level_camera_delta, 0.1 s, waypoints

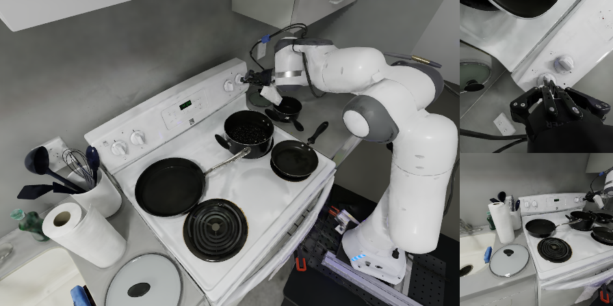R 65 612 950, -76 42 50, -62 -70 -36, 12. Camera 832, 0 77 64, 100 0 0

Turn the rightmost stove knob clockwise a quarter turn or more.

R500500501453518545488
